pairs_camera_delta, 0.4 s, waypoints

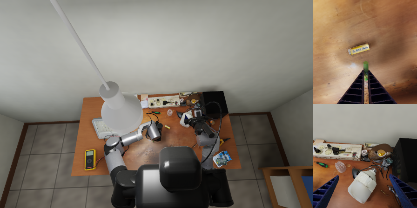R 270 76 1161, -15 -52 84, 98 -18 6, 103. L -23 294 1285, 2 39 92, 96 25 -13, 9. Camera 1336, -2 -40 -92

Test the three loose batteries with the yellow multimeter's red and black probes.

L: position x=-1 y=+1 z=+0 rotation rx=-0.7 ry=-17.1 rz=-39.2 grip=-9
